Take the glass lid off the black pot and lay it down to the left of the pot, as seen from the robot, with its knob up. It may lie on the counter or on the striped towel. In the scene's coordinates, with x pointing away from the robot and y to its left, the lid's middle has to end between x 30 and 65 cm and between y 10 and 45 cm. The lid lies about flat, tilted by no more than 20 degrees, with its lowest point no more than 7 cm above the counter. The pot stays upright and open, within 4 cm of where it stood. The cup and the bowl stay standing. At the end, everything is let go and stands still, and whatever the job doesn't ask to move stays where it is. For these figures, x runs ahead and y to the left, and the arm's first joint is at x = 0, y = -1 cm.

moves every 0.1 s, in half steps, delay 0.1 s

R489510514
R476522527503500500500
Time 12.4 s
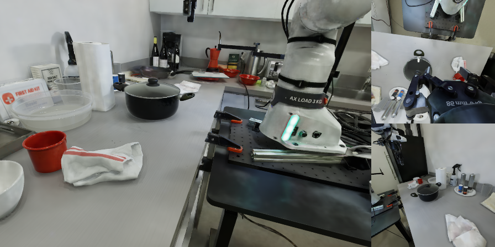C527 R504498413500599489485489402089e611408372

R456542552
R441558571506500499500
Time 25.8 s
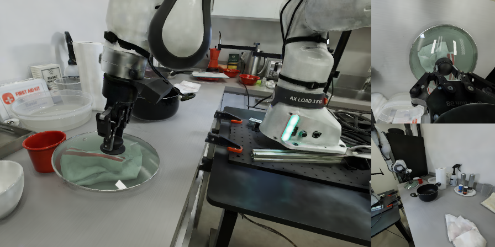C527 R462570346481598492485489402046e535417367

R500502503500498500540
R502502501500498500540
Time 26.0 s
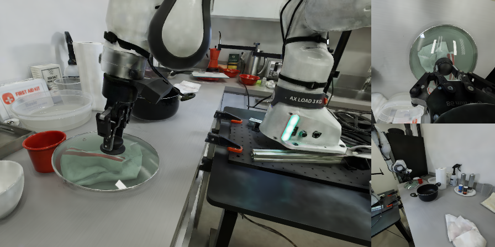C527 R462570346481598492485489402049e535417367

R506504499500500497536
R508506499500500497527
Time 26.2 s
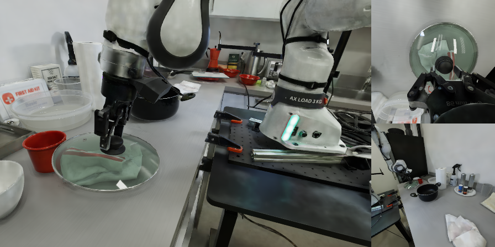C527 R461569347480598492486489402067e535417367

R510506497500500497518
R510506497500500497509
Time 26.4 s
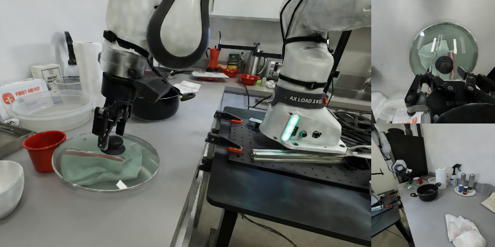C527 R461570347480598492486489402084e535417367

R508504499
R506502499
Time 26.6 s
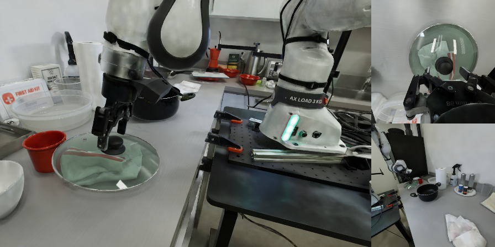C527 R461570346481598492486489402089e535417367

R504500501
hold
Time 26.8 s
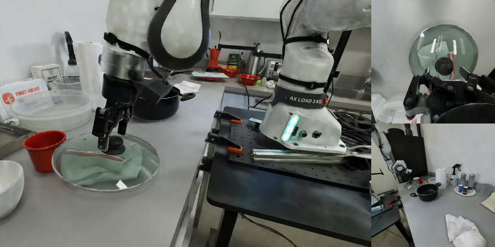C527 R462570346481598492486489402089e535417367

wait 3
R504480501
R506462502
R507430503
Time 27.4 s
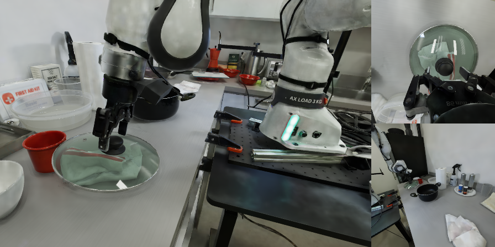C527 R462570347482598492486489402089e535417367

R509402505
R515380507
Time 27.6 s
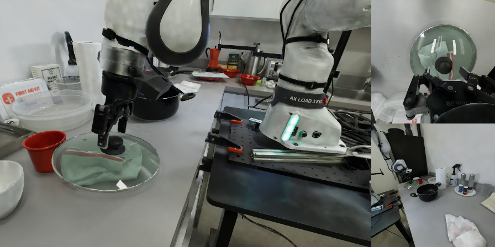C527 R461567347482598492486489402089e537415368

R521372506
R523384506
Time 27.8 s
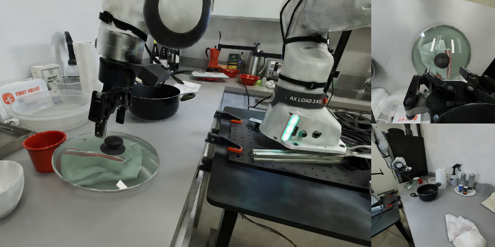C527 R461560347482598492486489402089e544412369

R523402506
R522436505
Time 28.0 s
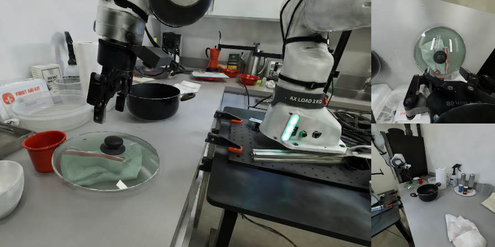C527 R462552347482598492486489402089e551408370

R517462504
R513482503
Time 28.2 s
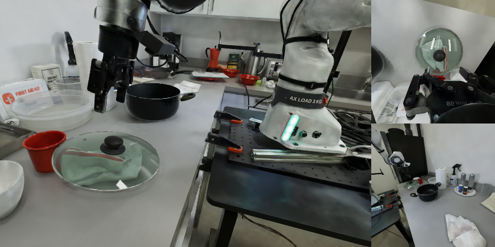C527 R463547347482598492486489402089e556406371

R510492500
R507494501
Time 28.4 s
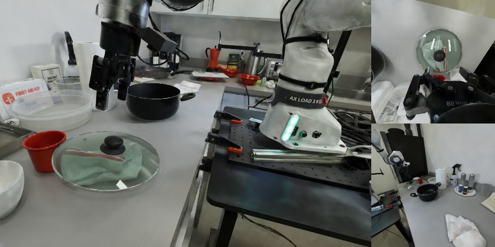C527 R463546348482598492486489402089e557406371

R506492499
R503492500
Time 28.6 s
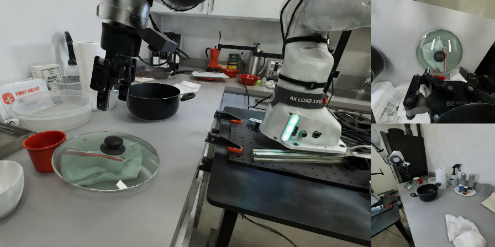C527 R464547348482598492486489402089e557406371

R503492500
R503494500
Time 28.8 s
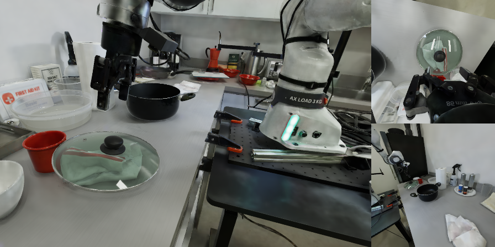C527 R464546348482598492486489402089e558405371

R501496498
hold
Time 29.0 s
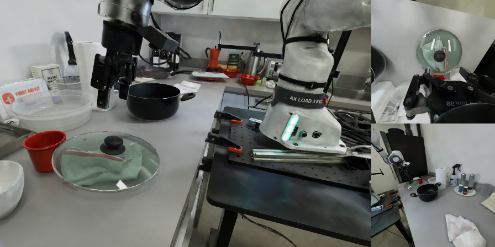C527 R464545348481598492486489402089e559405371

hold
hold
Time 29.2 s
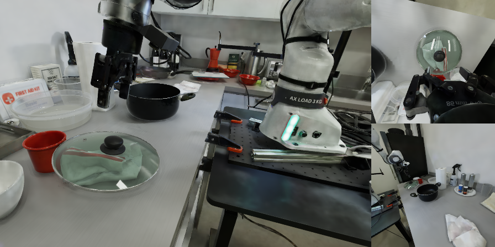C527 R464545348481598492486489402089e559405371

hold
hold
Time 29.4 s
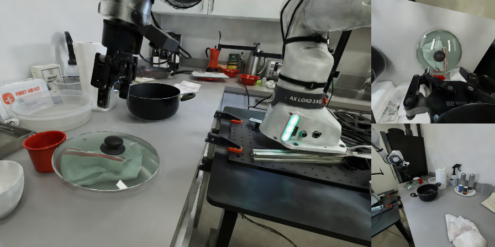C527 R464545348481598492486489402089e559405371

hold
hold
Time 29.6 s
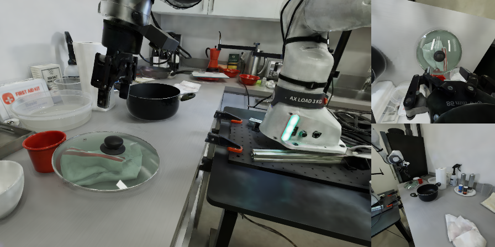C527 R464545348481598492486489402089e559405371

hold
hold
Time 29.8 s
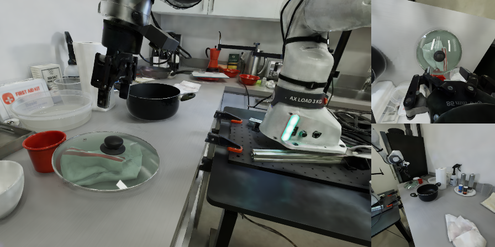C527 R464545348481598492486489402089e559405371

hold
hold
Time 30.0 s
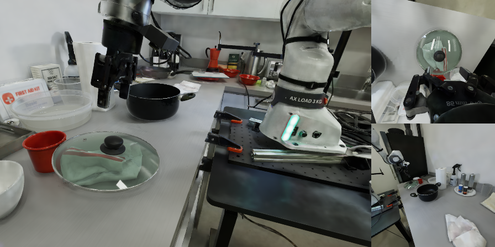C527 R464545348481598492486489402089e559405371

hold
hold
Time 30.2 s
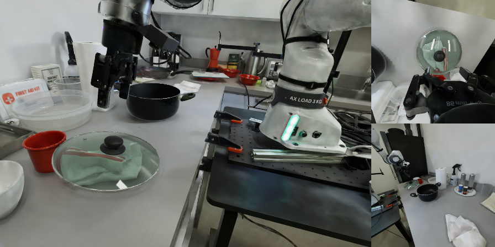C527 R464545348481598492486489402089e559405371

done
